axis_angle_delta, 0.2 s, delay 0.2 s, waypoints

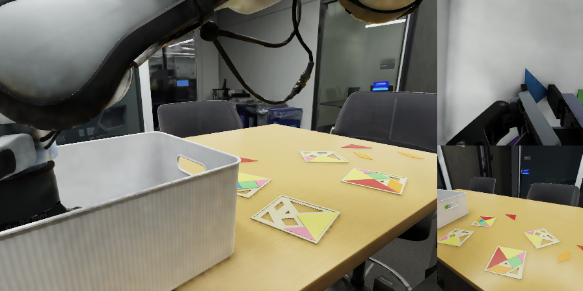R 372 613 16, 0 0 -100, 38 -93 0, 28. Camera 26 535 273, 86 -45 -26, -47 -88 -2

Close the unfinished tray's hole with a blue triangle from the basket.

position: -0.1 -0.1 0.0; rotation: 0.43 -0.03 0.90 0.4; gripper: 0.0
